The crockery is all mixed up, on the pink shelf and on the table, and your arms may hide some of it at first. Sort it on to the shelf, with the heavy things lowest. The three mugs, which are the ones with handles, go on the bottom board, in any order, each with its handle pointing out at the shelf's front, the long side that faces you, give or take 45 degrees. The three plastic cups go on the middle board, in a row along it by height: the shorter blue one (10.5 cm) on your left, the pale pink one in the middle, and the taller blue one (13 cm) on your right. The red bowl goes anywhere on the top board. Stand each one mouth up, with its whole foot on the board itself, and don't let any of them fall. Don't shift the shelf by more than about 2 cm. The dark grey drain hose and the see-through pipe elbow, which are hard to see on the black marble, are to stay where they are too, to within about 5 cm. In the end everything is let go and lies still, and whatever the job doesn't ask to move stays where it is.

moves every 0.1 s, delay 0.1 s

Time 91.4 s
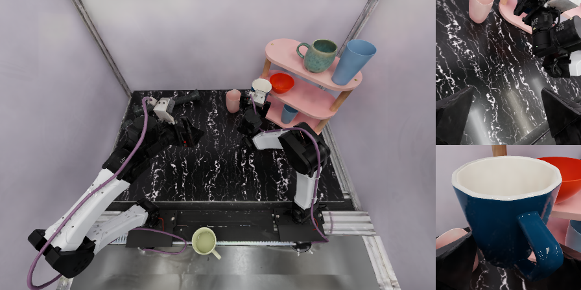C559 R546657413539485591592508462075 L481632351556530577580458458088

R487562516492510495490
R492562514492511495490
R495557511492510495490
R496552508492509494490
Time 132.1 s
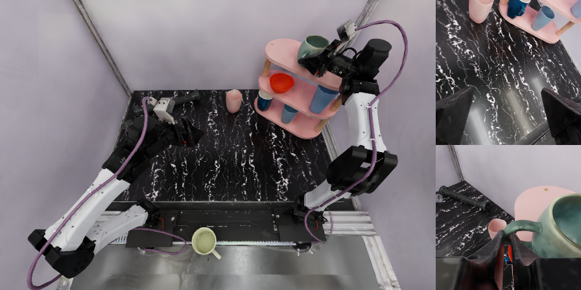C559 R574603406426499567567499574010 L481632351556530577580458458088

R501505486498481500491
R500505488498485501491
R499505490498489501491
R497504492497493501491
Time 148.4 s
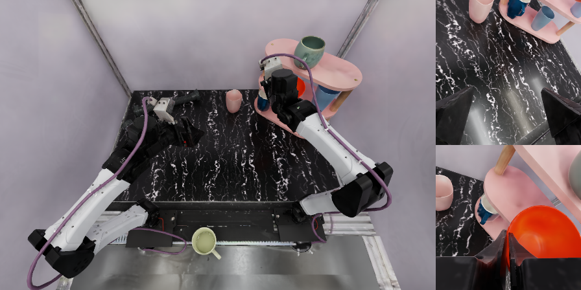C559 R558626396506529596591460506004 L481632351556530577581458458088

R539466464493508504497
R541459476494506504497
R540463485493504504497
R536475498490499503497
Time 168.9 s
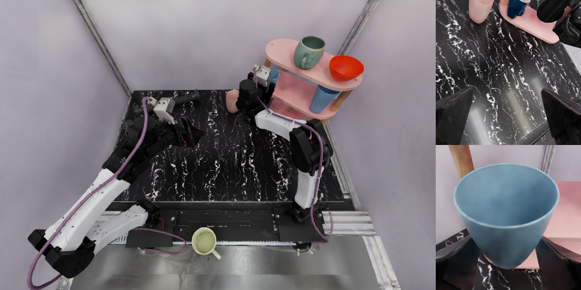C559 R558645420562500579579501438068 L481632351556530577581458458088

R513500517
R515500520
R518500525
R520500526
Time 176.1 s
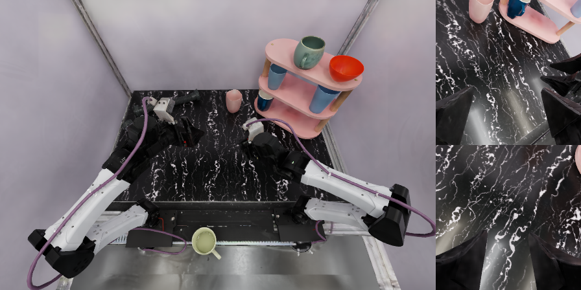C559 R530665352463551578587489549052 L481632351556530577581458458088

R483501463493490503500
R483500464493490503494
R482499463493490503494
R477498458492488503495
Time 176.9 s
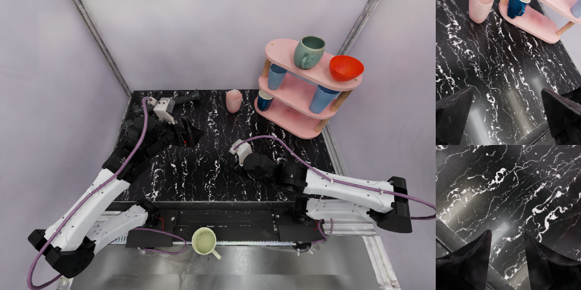C559 R521672328449564558570492571041 L481632351556530577581458458088

R476493468494491503500
R476493468494491503500
R476493466493491502500
R470493459493488501500
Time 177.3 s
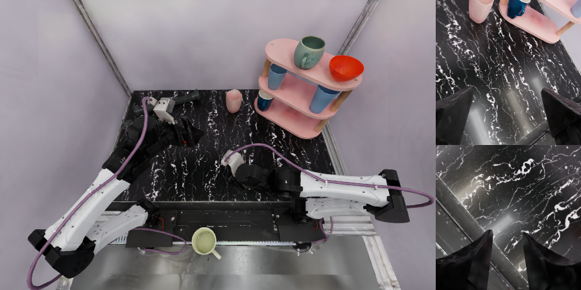C559 R515674318445569547561494579040 L481632351556530577581458458088

R474491466494490502500
R474493466494491502493
R474493465494491501493
R469493459493488500495
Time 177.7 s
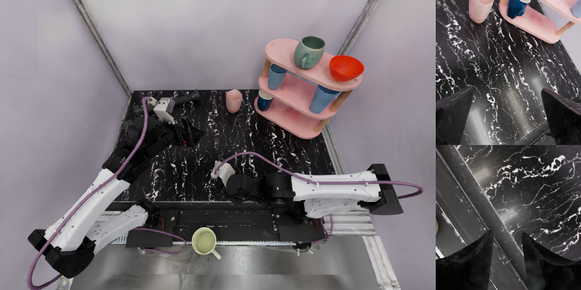C559 R509676307443574537551496586036 L481632351556530577581458458088

R473492466494490501500
R474493466494490500500
R473493465494490500500
R468494458494488499500
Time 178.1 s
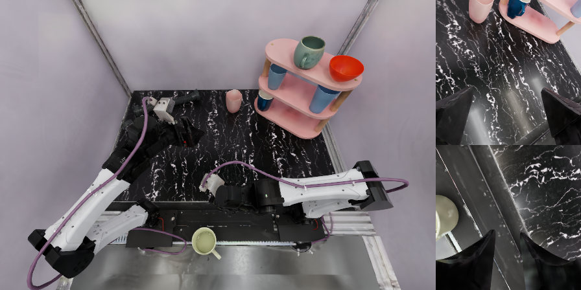C559 R502677297444578526540498592033 L481632351556530577581458458088

R473493465494490500500
R476493468495491500500
R478492472496492500500
R478491472496491500500
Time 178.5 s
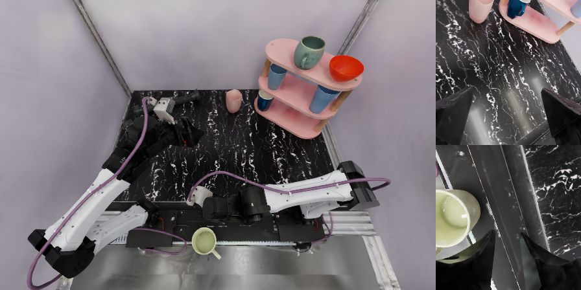C559 R495679287445582517530500596033 L481632351556530577581458458088

R480492473496492500500
R485492479497493500500
R487490482498494501500
R488490483498494501500
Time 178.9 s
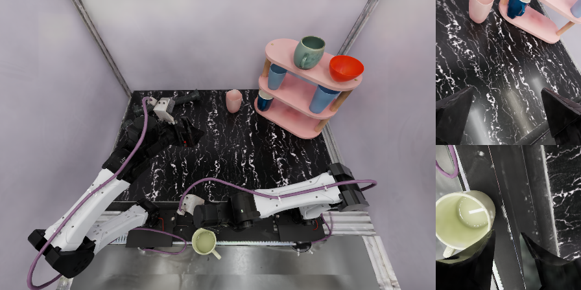C559 R491680281447584511523502597033 L481632351556530577581458458088

R488490484499495502500
R488490485499495502500
R489490486499496502500
R489490486499496502500
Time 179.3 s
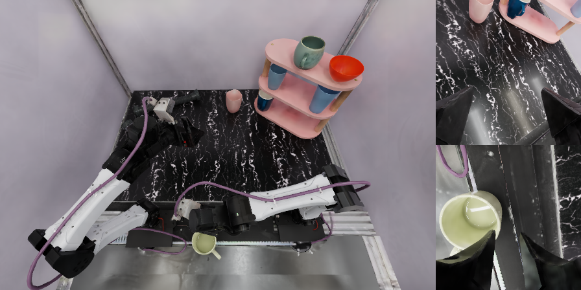C559 R489681278448585509519502598033 L481632351556530577581458458088

R490490488499496502500
R492490490499497502500
R493489492499498503500
R494489493499498503500
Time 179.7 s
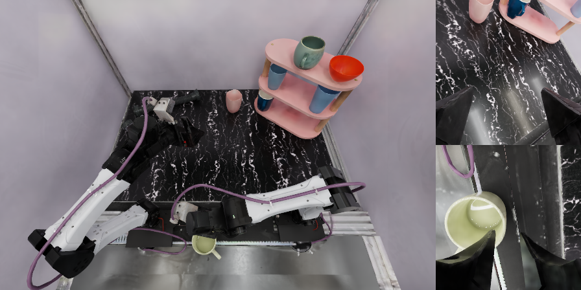C559 R488681277449586507517502598033 L481632351556530577581458458088

R494488493499498503500
R493488493499498503500
R494490494499499503500
R497494496
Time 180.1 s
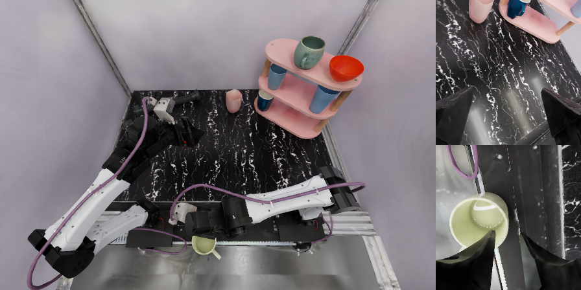C559 R487680276448585506517502599033 L481632351556530577581458458088

hold
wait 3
R500509500
R500517501
R500526501
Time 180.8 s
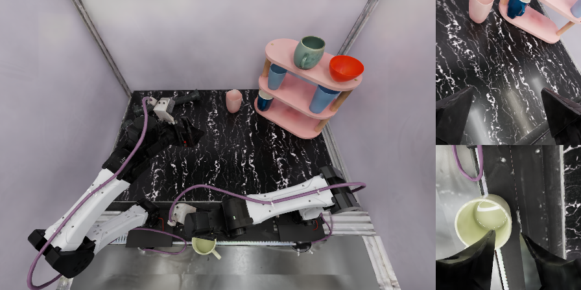C559 R486679275447585506516503599033 L481632351556530577581458458088

R500534501
R498534501
R495533501
R495522501
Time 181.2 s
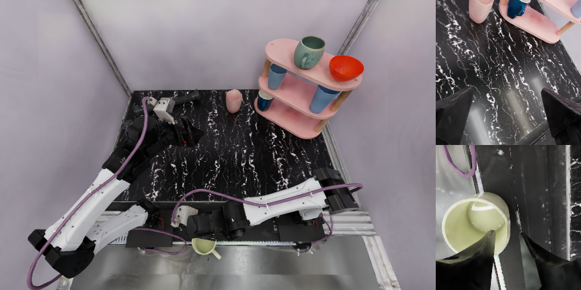C559 R488687275449586506516502599033 L481632351556530577581458458088

R495513501499500503500
R495505501499500503500
R496504501
R498504502
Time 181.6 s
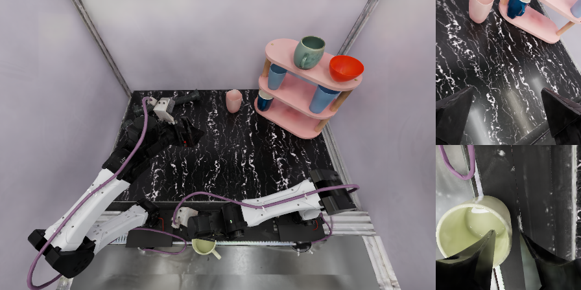C559 R487690275448585505515503599033 L481632351556530577581458458088

R500505503
R501505503
R501503502
R500501501501500500467
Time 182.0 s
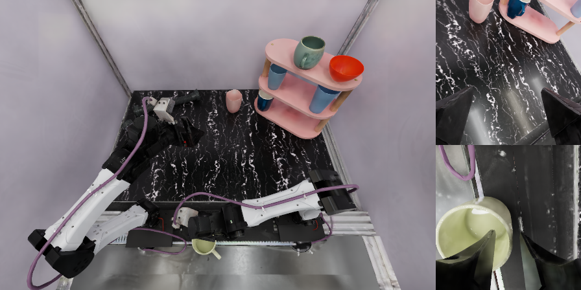C559 R487691275447585505515504599033 L481632351556530577581458458088

R499499501501500500467
R500499501501500500479
R499499500
hold
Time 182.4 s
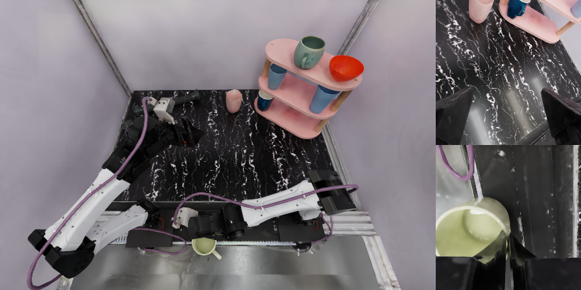C559 R486692275447585505515503599005 L481632351556530577581458458088

hold
R500481501
R500464501
R500465501
R495467499499501503496
R494475499499501505496
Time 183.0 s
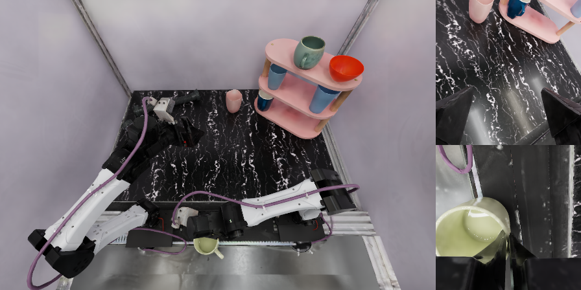C559 R488688275451587506515501599005 L481632351556530577581458458088

R495480499499501505496
R493480498499501506496
R491479498498501507496
R490479498498501507496
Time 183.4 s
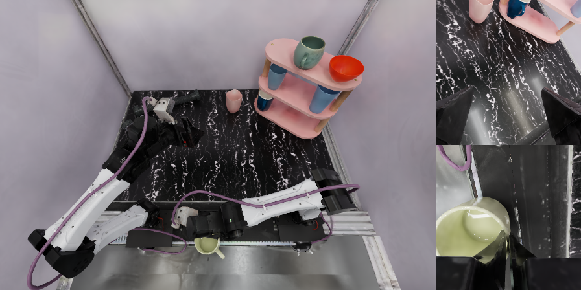C559 R489688275452588506515501599005 L481632351556530577581458458088

R491480499499501507496
R494485498499500506496
R497491499499500503496
R498498500
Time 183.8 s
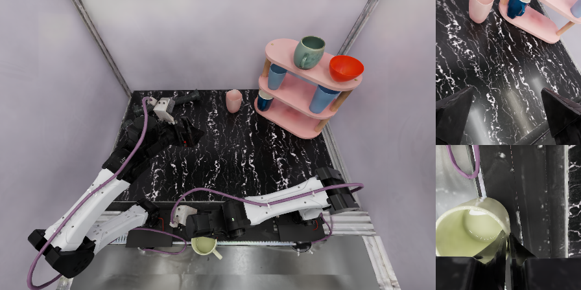C559 R487683275448585505515503599005 L481632351556530577581458458088

R499503500
R499504500
R499504499
R499504500
R499504499
R499504500
R499504500
R499503500
R499503499
R506503509500504500496
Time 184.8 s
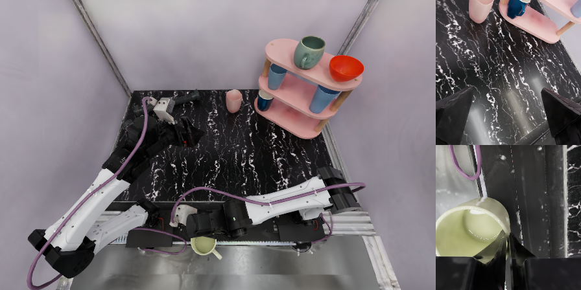C559 R487682275447585505515503599005 L481632351556530577581458458088

R513503518500507500496
R522502530500511500496
R531501539500513500496
R535496541500514500496
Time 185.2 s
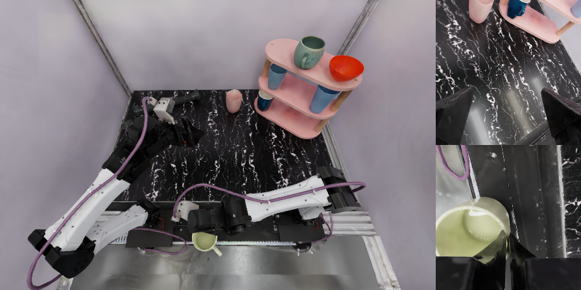C559 R489685279448585508520503598005 L481632351556530577581458458088

R534493541501514501496
R534495540501513501496
R536500541501513499496
R532503532501510498496
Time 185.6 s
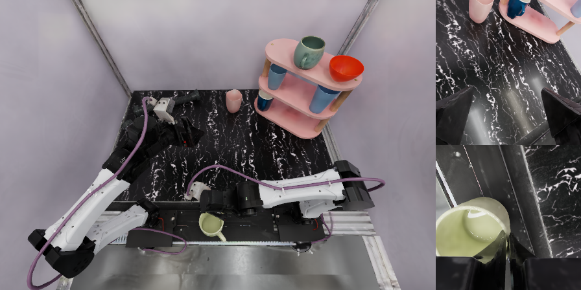C559 R496682292448584515534505594005 L481632351556530577581458458088

R530503532501509498496
R530503532501508497496
R534504537501509497496
R530503530501507497496
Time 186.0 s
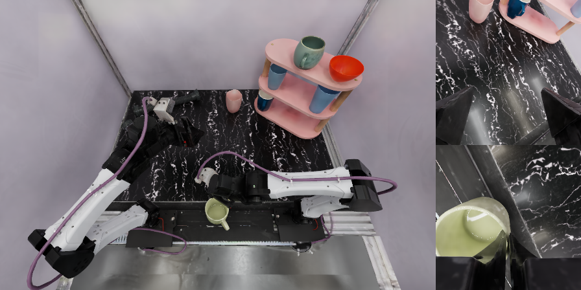C559 R502682303450584521545505589005 L481632351556530577581458458088

R530504528501506497496
R530504528500505497496
R533505534500507497496
R530505529500506497496
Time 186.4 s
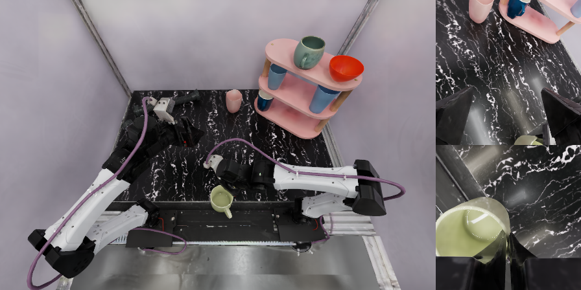C559 R508682314452584526555505584005 L481632351556530577581458458088

R529504527500505497496
R528505526500504497496
R531505530499506497496
R528506524499505497496
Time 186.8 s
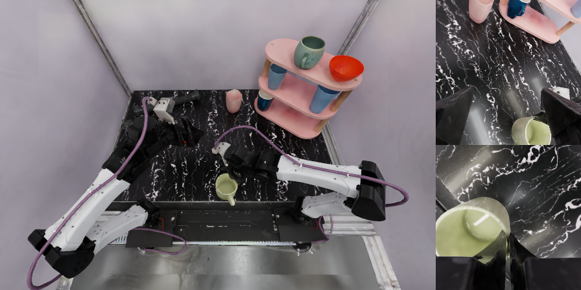C559 R514682326455584532563504578005 L481632351556530577581458458088

R528505524500505497496
R527505523499504498496
R529505528499505498496
R525504523499505498496
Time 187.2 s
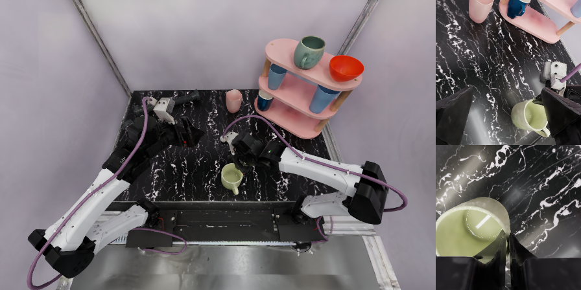C559 R521682337459584536571504571005 L481632351556530577581458458088

R524504524499505498496
R522504525499505499496
R524504531498506499496
R519503528499505499496
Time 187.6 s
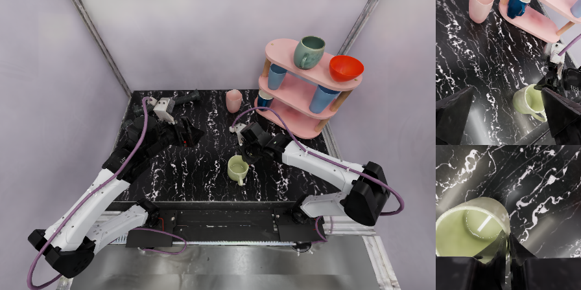C559 R529682346464585540578503563005 L481632351556530577581458458088

R516499529500505500496
R515497530501505501496
R519497535501506501496
R517498530501505501496
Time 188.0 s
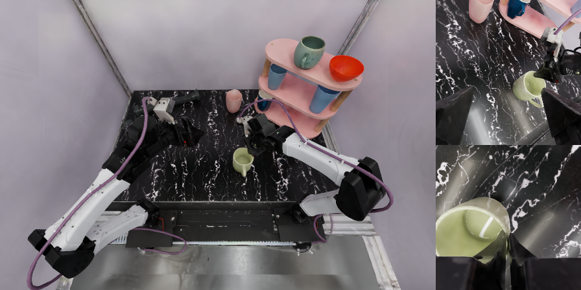C559 R536683356469585543584503554005 L481632351556530577581458458088

R517499530501506500496
R516499530500506500496
R519498535500507501496
R517498530500506500496
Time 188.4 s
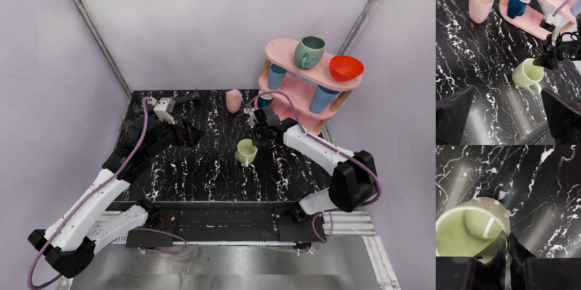C559 R542683366474585546589503546005 L481632351556530577581458458088

R518498529500506500496
R517498529500506500496
R517499527500506500496
R518504525500506500496
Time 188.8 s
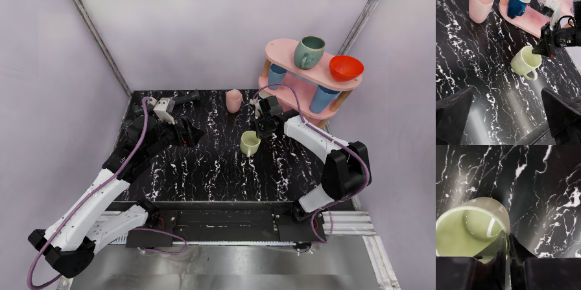C559 R547683377478585549593503537005 L481632351556530577581458458088

R516508520499505500496
R510507515499503500496
R506510512
R504510508501501500496
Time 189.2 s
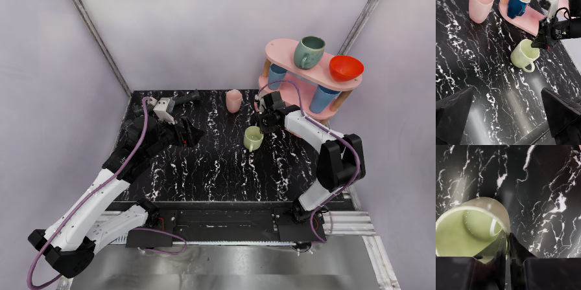C559 R552686383482585549595503530005 L481632351556530577581458458088

R502510506
R503511504
R504512501
R504515498
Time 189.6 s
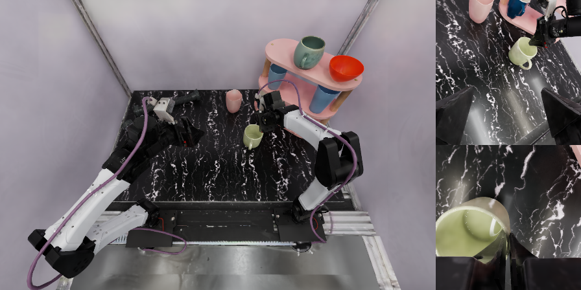C559 R552686386482584551595503530005 L481632351556530577581458458088

R504518496
R504520495
R504520495
R504516495
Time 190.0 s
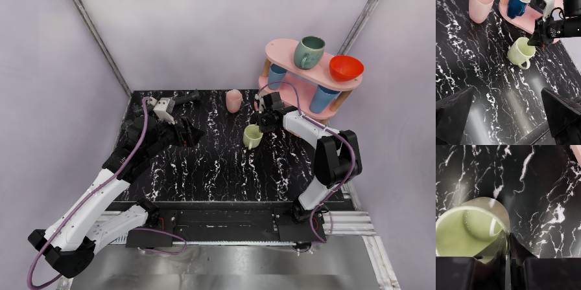C559 R552689387482584552596503529005 L481632351556530577581458458088

R504512495
R504509495
R504509494
R504509493
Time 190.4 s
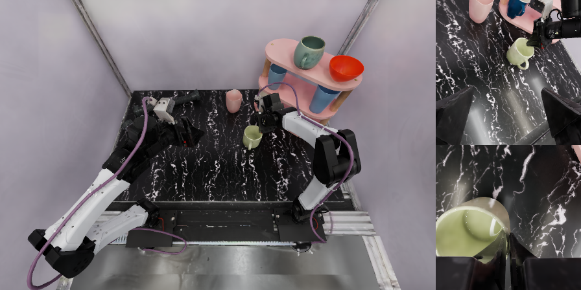C559 R552690388482584552596503529005 L481632351556530577581458458088

R504509493
R504508493
R502504496
R500501498
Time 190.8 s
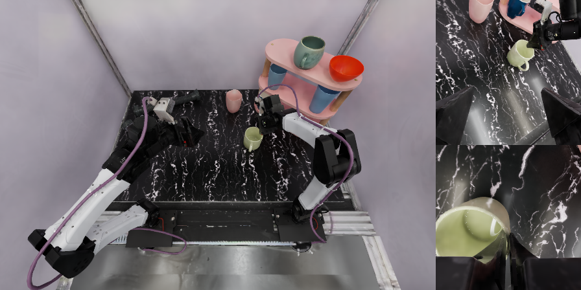C559 R553692386482585550596503529005 L481632351556530577581458458088

R499500498
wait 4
R500498499500500500514
R500496499500500500512
R500496499500500500515
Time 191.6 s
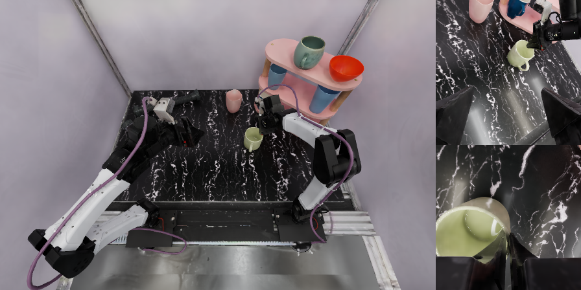C559 R553692386482584550595503530011 L481632351556530577581458458088

R501496498499501500505
R502496498
R502496498
R502496498
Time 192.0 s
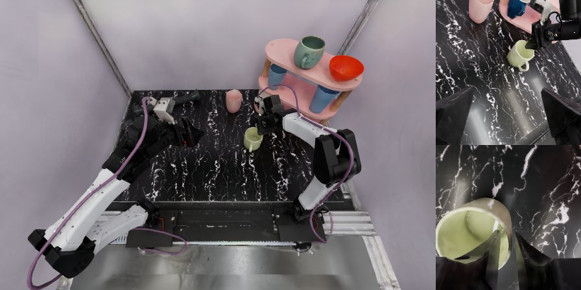C559 R552692386481584550595504530020 L481632351556530577581458458088

R503496498
R503497498
R502496498
R502497499
R502498499
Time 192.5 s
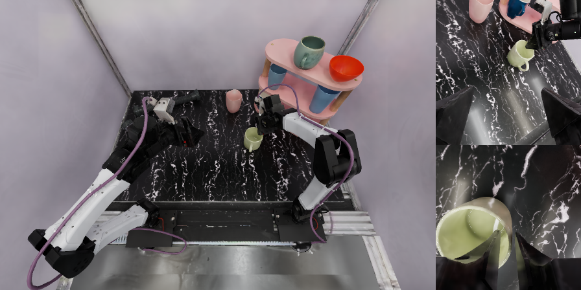C559 R552691386481585550595504530020 L481632351556530577581458458088

hold
hold
hold
hold
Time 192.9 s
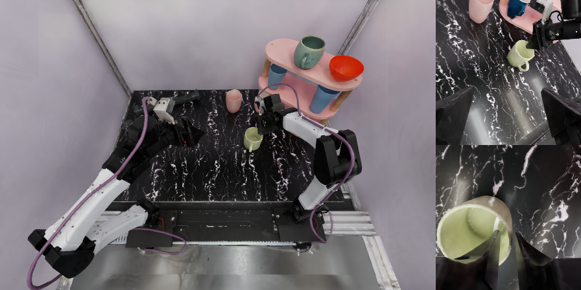C559 R553691386481585549595504530020 L481632351556530577581458458088

hold
R501494501
R501486500
R501478500
R501473500
R501466498
R501462496
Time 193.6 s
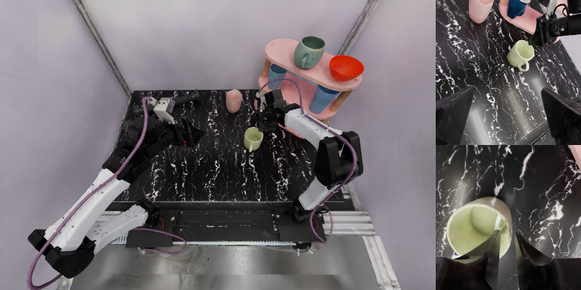C559 R552684387481584551595504530020 L481632351556530577581458458088

R500460489503503500500
R500459482507506502500
R498468474511508502500
R495477472513510503500
